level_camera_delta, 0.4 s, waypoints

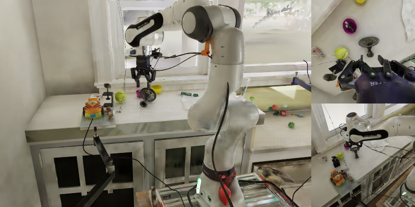R -66 415 1324, -2 100 -6, 89 -1 -46, 60. Camera 523, 0 36 93, 100 0 0

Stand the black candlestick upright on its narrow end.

R513513500496478502499
